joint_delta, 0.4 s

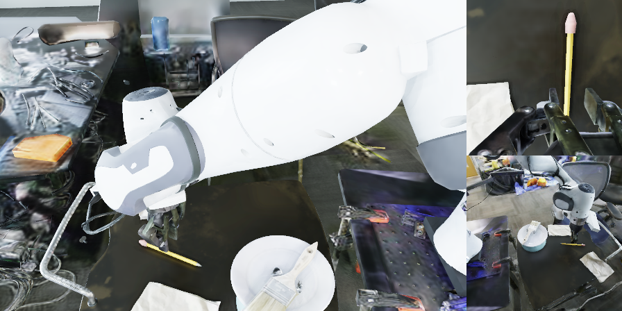R joints 49 64 -54 -110 72 130 154, 588 -41 54, 1 -1 -100, -35 -94 0, 35. Camera 406 464 633, 7 -82 -57, -100 -8 0

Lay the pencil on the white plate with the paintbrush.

R494513500511500488506501
